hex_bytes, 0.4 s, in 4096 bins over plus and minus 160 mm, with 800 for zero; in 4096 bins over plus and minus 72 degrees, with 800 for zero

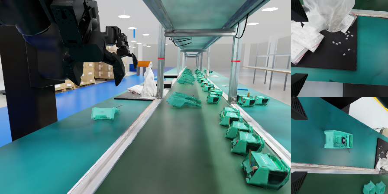R -142 78 586, 1 77 64, 100 1 -2, 108. L -120 84 1323, 22 97 -14, -96 24 16, 108. Camera 238, 0 18 98, 100 0 0

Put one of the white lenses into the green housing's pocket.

80080080080080080000082B83B80B7E880182B000
